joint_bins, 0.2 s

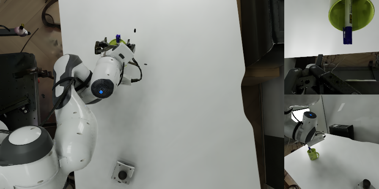R joints -24 62 39 -127 -32 190 -52, 489 329 176, 12 62 -78, -98 18 -1, 87. Camera 572 21 1421, -1 7 -100, 100 -10 -1

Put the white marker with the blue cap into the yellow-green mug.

128 128 128 128 128 128 127 254
